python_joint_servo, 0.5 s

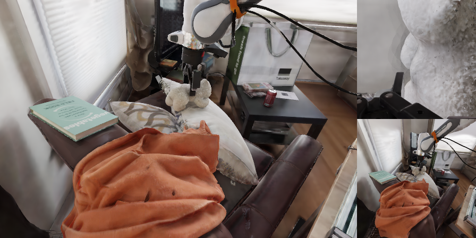R joints 18 32 -5 -100 3 134 -49, 655 152 412, 3 -1 -100, -86 50 -4, 89. Camera 186 687 784, 56 -58 -59, -69 -72 6
arm.servo_j([0.309, 0.559, -0.083, -1.754, 0.052, 2.336, -0.849])
arm.gripper.move(0.089)

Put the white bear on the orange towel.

arm.servo_j([0.326, 0.593, -0.094, -1.776, 0.037, 2.411, -0.822])
